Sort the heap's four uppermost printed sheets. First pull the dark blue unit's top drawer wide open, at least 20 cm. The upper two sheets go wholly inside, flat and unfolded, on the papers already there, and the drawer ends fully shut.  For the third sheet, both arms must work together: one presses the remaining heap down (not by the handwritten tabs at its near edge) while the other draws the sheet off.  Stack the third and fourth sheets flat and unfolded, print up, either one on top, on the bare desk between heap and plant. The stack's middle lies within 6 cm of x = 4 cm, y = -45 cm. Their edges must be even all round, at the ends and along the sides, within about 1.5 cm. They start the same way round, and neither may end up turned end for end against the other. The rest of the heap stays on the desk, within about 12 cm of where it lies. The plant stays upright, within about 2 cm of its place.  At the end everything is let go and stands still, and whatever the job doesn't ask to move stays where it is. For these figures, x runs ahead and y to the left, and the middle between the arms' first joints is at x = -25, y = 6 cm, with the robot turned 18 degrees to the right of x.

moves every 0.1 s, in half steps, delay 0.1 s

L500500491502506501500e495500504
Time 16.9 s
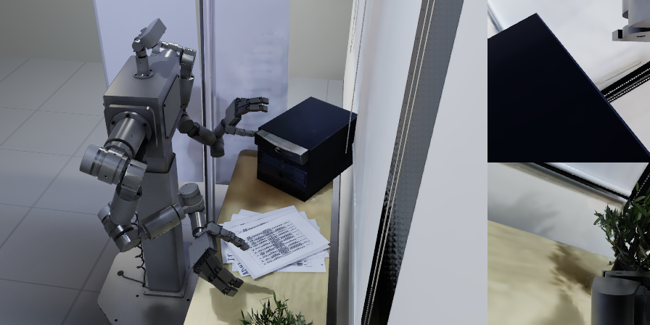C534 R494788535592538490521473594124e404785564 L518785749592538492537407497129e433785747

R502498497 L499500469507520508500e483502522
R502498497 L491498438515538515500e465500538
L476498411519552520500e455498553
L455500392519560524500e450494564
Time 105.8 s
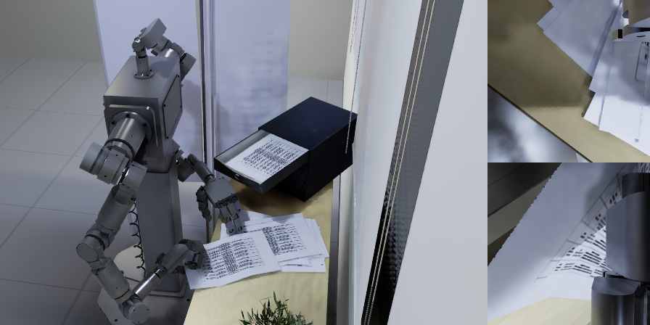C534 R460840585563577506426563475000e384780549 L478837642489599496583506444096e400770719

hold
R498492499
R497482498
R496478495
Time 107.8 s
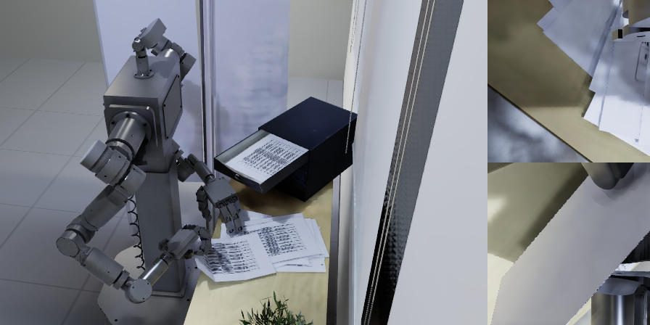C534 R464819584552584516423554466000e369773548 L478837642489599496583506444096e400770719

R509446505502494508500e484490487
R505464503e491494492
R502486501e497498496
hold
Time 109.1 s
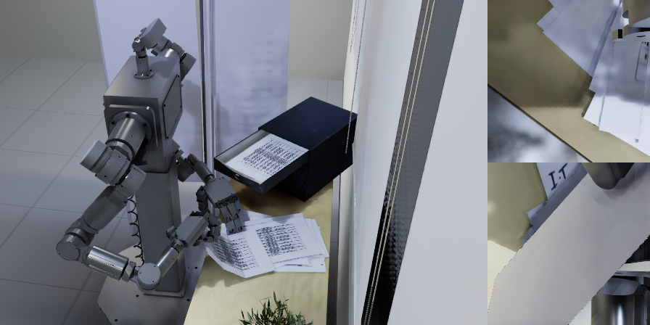C534 R475804586550583525426556463000e376776544 L478837642489599496583506444096e400770719

R595388510513484484500e598534484
R594366512512480482500e613528483
R585350511511476481500e624520482
R572340510509476480500e631510479
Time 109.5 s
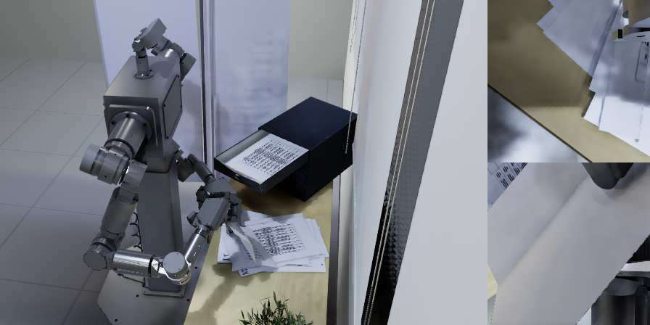C534 R493777588553574541439567458000e398781540 L478837642489599496583506444096e400770719

R559334510505474480500e634496478
R538334510502474480500e634484478
R520340509499474481500e624472480
R504352509495476484500e615464482
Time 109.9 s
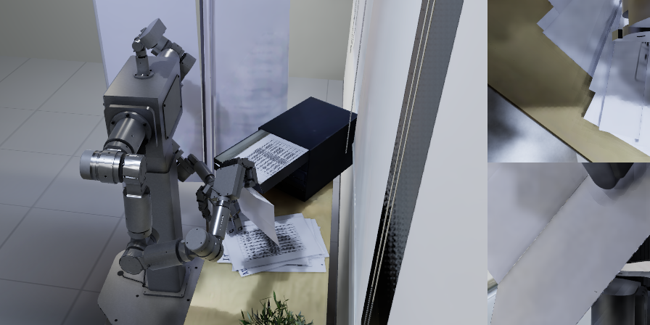C534 R502743591553566553457575450000e424779536 L478837642489599496583506444096e400770719

R493368508494478485500e603458484
R487388507494482485500e586456486
R484410505494486490500e566460489
R484436505495490493500e548468492
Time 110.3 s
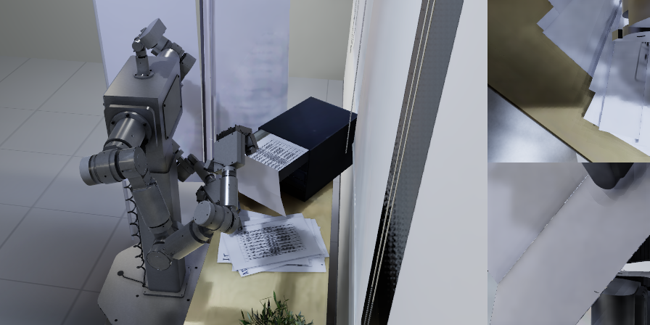C534 R499720592550564558470576442000e442772533 L478837642489599496583506444096e400770719

R489462503497494494500e528480495
R496486500e510492499
hold
hold
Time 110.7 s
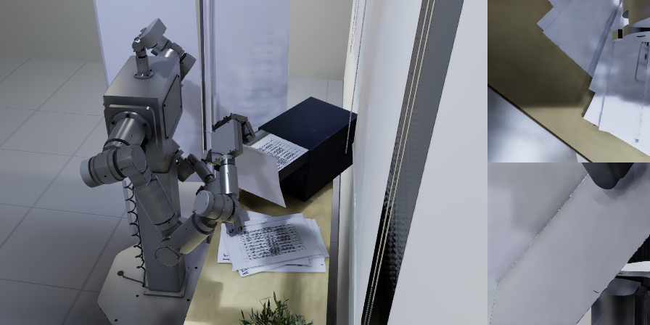C534 R498715592550564558474575440000e447768532 L478837642489599496583506444096e400770719

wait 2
R505496503502500501500e503498502
R518486512506498506500e514494508
R534474526510496510500e530486517
R548464541513494514500e543476526
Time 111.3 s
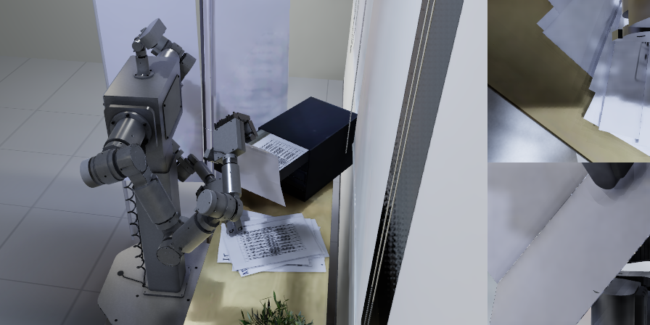C534 R501712595547564562472577442000e450766534 L478837642489599496583506444096e400770719

R562454557513490518500e556466536
R569448578512488523500e563454542
R570446601510488524500e567444549
R567450622504488525500e568434554
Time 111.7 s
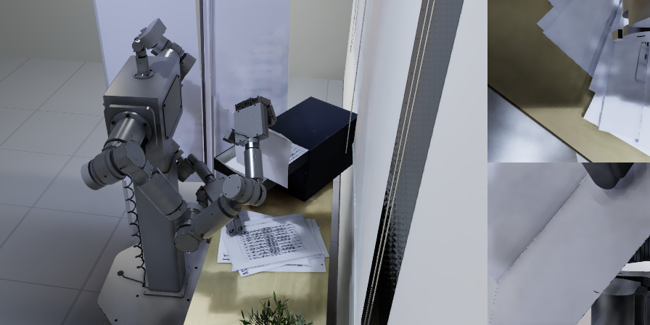C534 R515702611531564570464576446000e462757542 L478837642489599496583506444096e400770719

R560456643495486525500e566420558
R546464659487488523500e563410563
R533476670482492520500e552404566
R521490672475496516500e542400569
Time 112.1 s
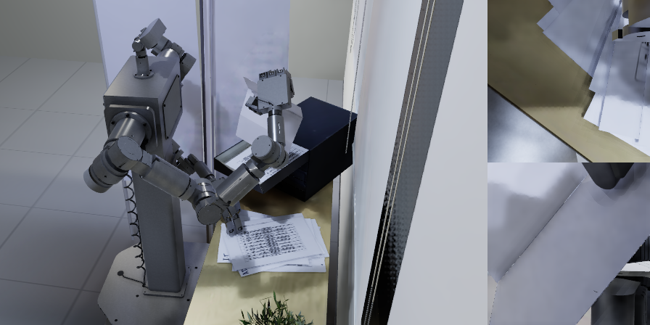C534 R526696643513573567456565438000e474740555 L478837642489599496583506444096e400770719

R510506666469500510500e532396570
R505518652466504504500e519396568
R503526630464508498500e508400564
R505530606465512492500e499408559
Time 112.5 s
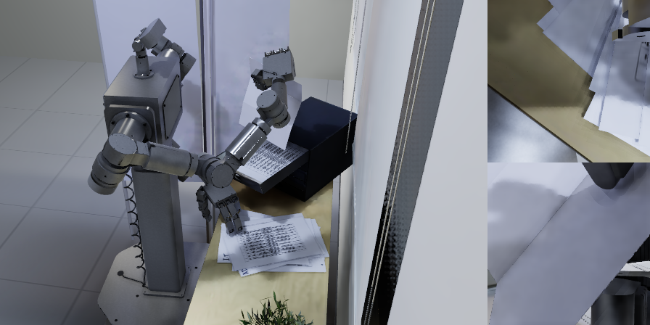C534 R528699675511588547451545426000e479719568 L478837642489599496583506444096e400770719

R508530585467512489500e490418554
R511528561472512489500e487430548
R511520543479512488500e487446536
R510512526484510488500e489462524
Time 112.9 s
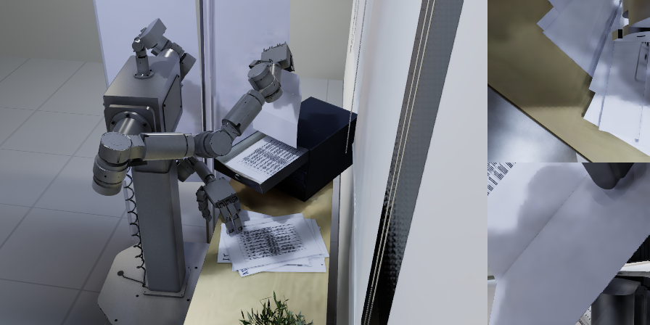C534 R531706689521594526447534422000e478705578 L478837642489599496583506444096e400770719

R508506514490506494500e491476516
R503502506e496490507
hold
hold
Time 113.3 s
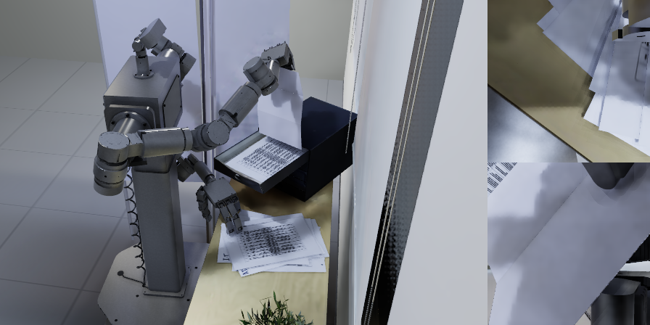C534 R532707691524595521446531422000e476702581 L478837642489599496583506444096e400770719

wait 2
R500512500505498498500
R499524502511494497500
R497530501513492498500
R496528503514494499500
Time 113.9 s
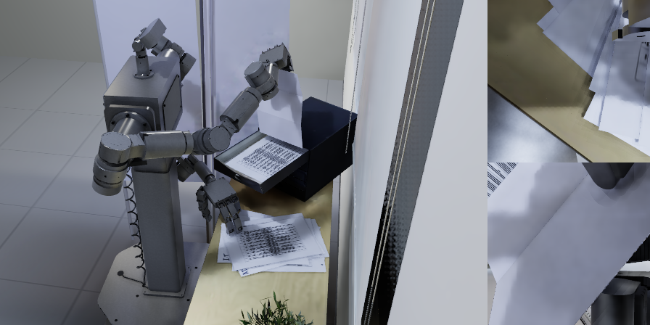C534 R531710691527592527450538422000e477708581 L478837642489599496583506444096e400770719

R495528504513494498500
R498530503512494500500
R499530502509494500500
R498528503507496499500
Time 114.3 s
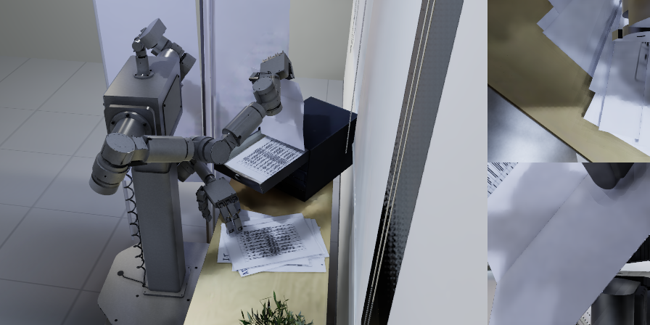C534 R532716691527589536453545424000e476716581 L478837642489599496583506444096e400770719

R497524501e502516492
R497524498e505514487
R491518491
R488512484
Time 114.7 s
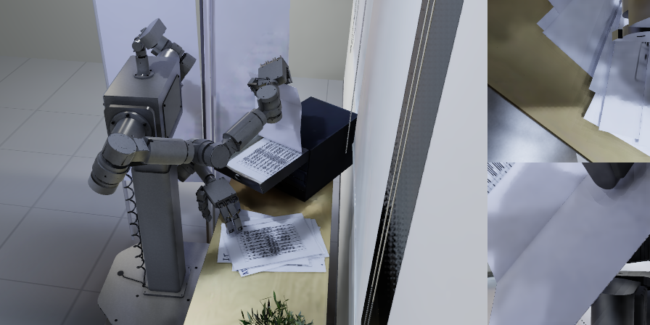C534 R530720692527589538454546424000e476720580 L478837642489599496583506444096e400770719

R486508481497500501500
R486506481
R485506478496500503500
R485508478e513504457
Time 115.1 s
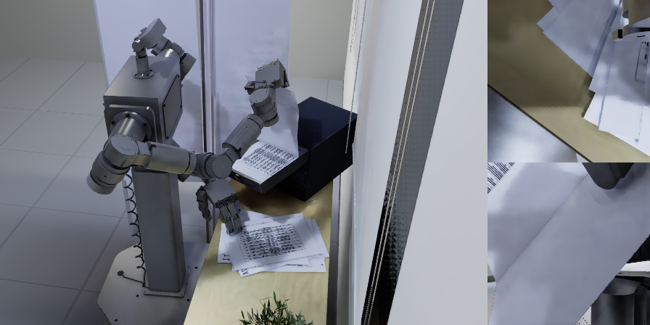C534 R526721688525590537454544423000e478725573 L478837642489599496583506444096e400770719

R485508478496502503500
R485508478
R485508478497500501500
R484510480496500503500
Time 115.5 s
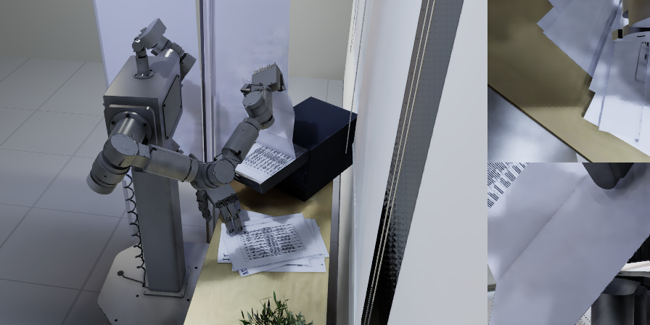C534 R522723683523591535453542422000e480725564 L478837642489599496583506444096e400770719

R484510480496500503500
R486510481496500503500
R486512481495500504500
R486514481495500504500e499508477
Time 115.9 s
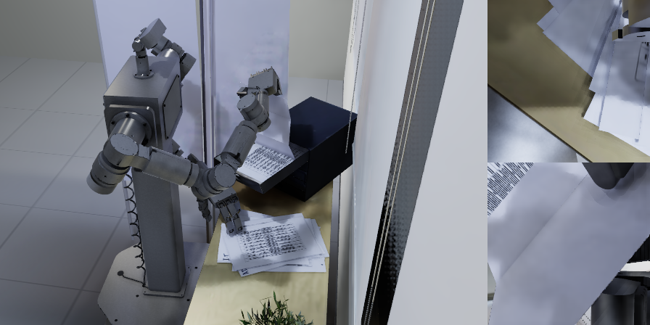C534 R519725679521592532452538421000e481725558 L478837642489599496583506444096e400770719

R487516482494500503500e498510478
R489516482
R487518482496500503500
R486518483495500504500
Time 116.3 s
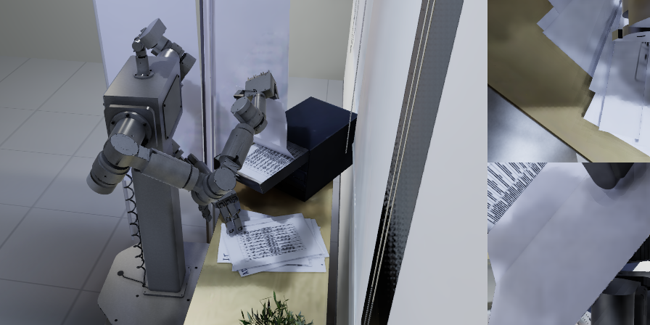C534 R516728676518594529451534420000e481726554 L478837642489599496583506444096e400770719

R488518484
R488518484
R488522484
R487522486
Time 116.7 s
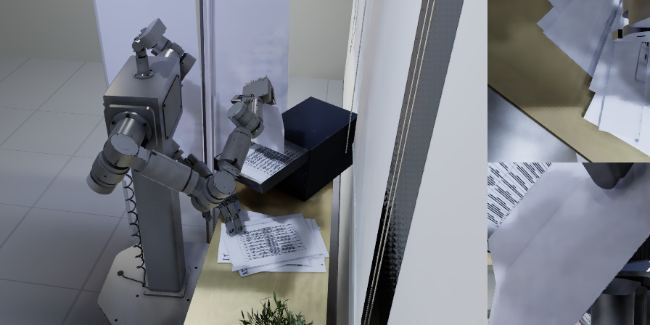C534 R513732672518594528451533419000e481727549 L478837642489599496583506444096e400770719

R489522487
R490522485e489534487
R489524487e488540489
R489524487
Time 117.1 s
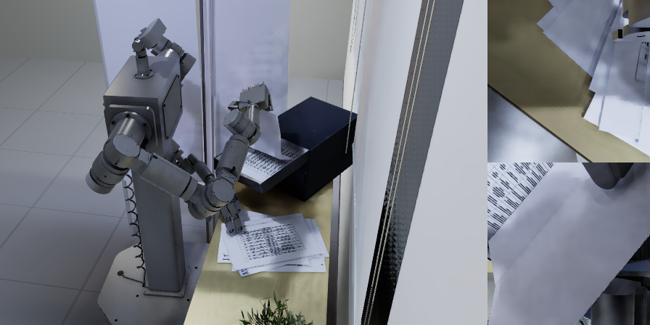C534 R510737670518594528451533419000e479732546 L478837642489599496583506444096e400770719

R489522487503500499500
R489522487
R487524486501500498500
R489522487
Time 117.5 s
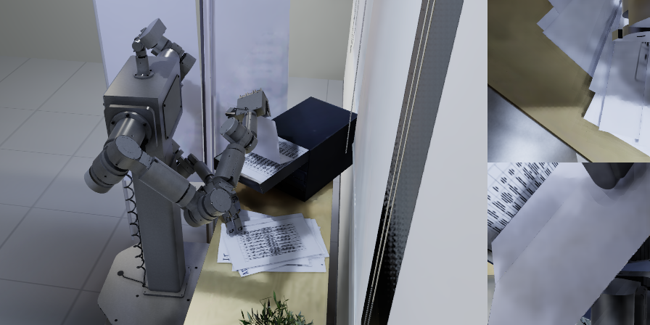C534 R508741667519594529451535420000e477738543 L478837642489599496583506444096e400770719

R489524487503500499500e478548494
R489522487e472558496
R487524486504502497500
R487522486
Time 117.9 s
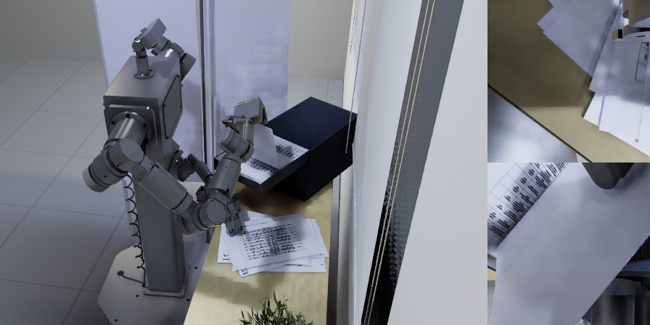C534 R506745664520593531452537421000e472746541 L478837642489599496583506444096e400770719

R488520484504500497500
R486520483e465554501
R484520484504500497500e461556504
R486520483505500496500
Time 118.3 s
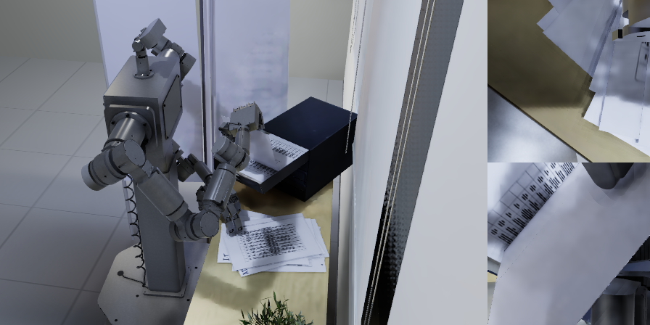C534 R503751660522592532452539422000e467754539 L478837642489599496583506444096e400770719

R485516482504500497500
R483516481504500497500
R483516481505500496500e456546505
R482516483505500498500e453548510
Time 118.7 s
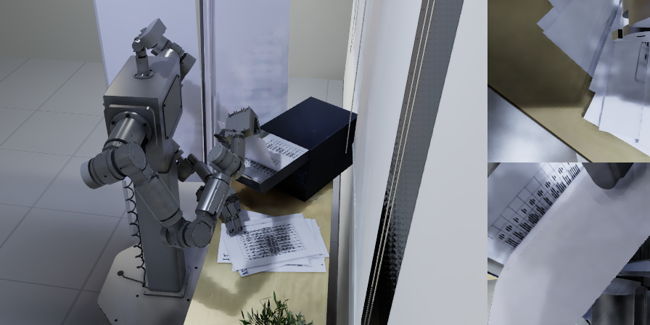C534 R500753656525590536454543423000e460762538 L478837642489599496583506444096e400770719

R484518484504500497500
R485518485504500497500
R485520485504500497500
R485522485504500497500
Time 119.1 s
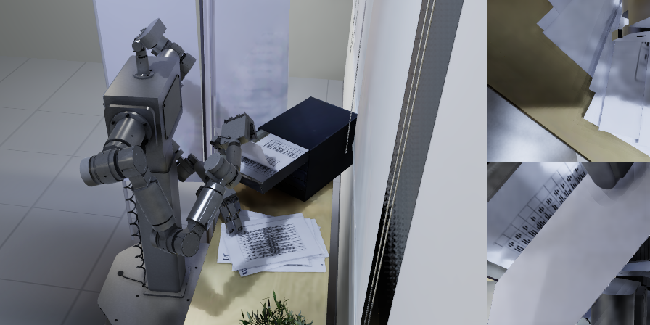C534 R497756654528588539455548425000e452769539 L478837642489599496583506444096e400770719

R487522486e464526507
R490524490e467524509
R497524498
R501522503
